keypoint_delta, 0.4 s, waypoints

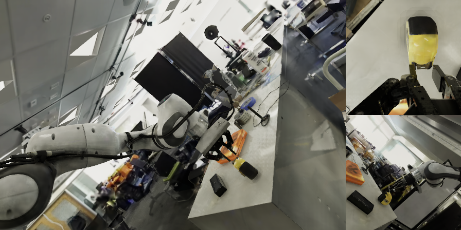R -37 329 722, 0 98 22, -99 2 -10, 30. Camera 442, -9 8 99, 66 75 0

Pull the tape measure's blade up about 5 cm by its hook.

R491506505509493522500496522
